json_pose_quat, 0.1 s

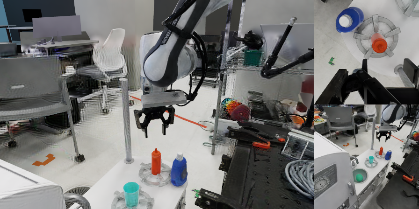R 621 -175 178, 0 -2 -100, 71 70 -1, 61. Camera 281 425 567, 45 -81 -37, -88 -48 0
{"arm": {"position": [0.621, -0.175, 0.178], "rotation": [0.001, 0.388, 0.922, -0.009], "gripper": 0.061}}

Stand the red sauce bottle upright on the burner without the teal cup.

{"arm": {"position": [0.616, -0.172, 0.179], "rotation": [-0.001, 0.388, 0.922, -0.002]}}
